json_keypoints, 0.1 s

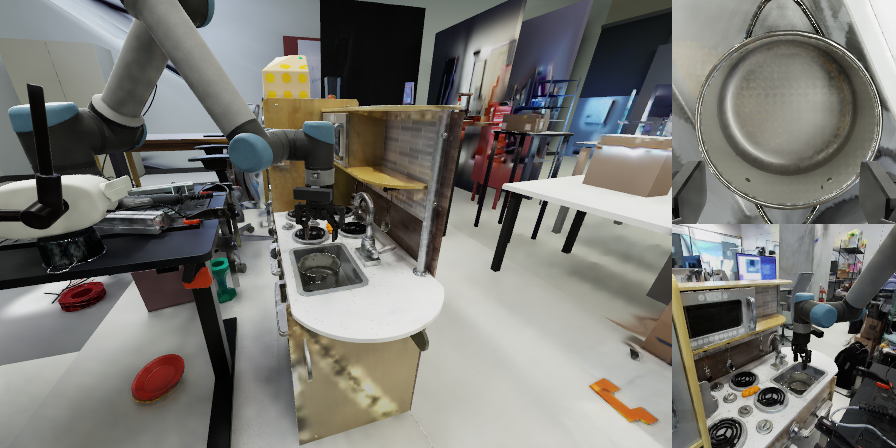R 610 -145 84, -1 1 -100, -90 44 1, 70. Camera 481 -802 405, 24 89 -39, 97 -26 0
{"arm": {"points": [610.8, -145.9, 203.7, 650.0, -164.7, 83.2, 569.5, -125.3, 84.2]}}

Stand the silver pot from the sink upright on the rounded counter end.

{"arm": {"points": [622.4, -159.2, 187.5, 641.0, -168.9, 66.9, 598.6, -144.2, 68.3]}}
